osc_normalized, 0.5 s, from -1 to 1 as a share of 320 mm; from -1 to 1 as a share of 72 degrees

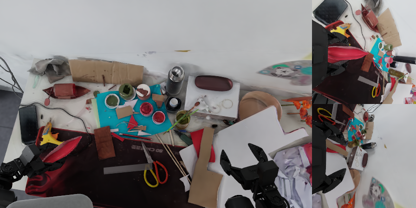R 379 -438 231, 74 32 -59, 38 -93 -4, 92. L 268 225 68, 46 -42 -78, -68 -74 1, 53. Camera 226 -178 1207, 26 4 -96, 15 -99 0

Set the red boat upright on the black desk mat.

[0.000, 0.000, 0.000, 0.000, 0.000, 0.000, -1.00, -0.199, 0.003, -0.034, 0.002, 0.001, -0.025, -0.09]
